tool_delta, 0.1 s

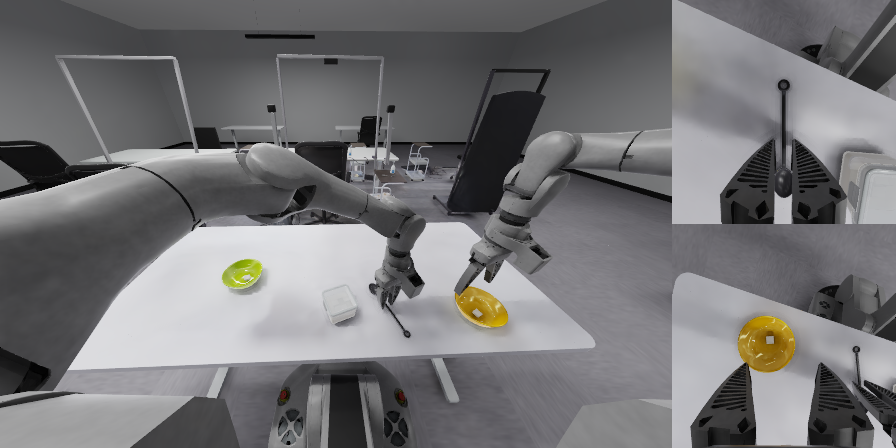R 433 482 390, 0 100 0, -94 0 -35, 119. L 178 593 403, 0 100 0, -90 0 -44, 29. Base. Camera 616, 0 55 84, 100 0 0

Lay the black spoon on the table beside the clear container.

R500500500500500500501 L499501498500499500501 B500500500
